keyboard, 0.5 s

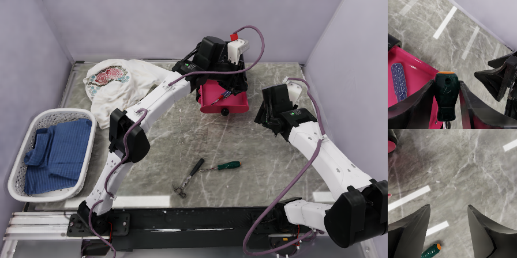R 284 696 445, 30 70 65, 91 1 -42, 55. L 178 621 541, 87 41 27, 44 -38 -81, 35. Camera 860, 2 86 50, 100 -2 0

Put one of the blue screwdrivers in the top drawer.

R> f6 s6 q1 l1 L> r1 w1 x35
